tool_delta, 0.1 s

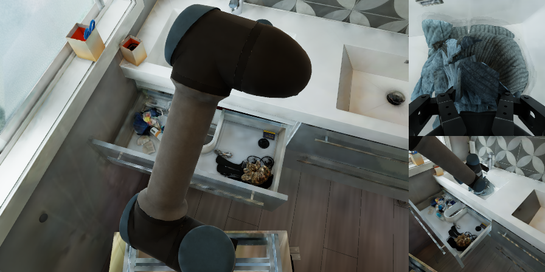R 150 831 762, -5 89 46, 93 21 -30, 46. Camera 814, -2 90 44, 100 2 0

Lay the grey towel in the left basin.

R499500500500500500460
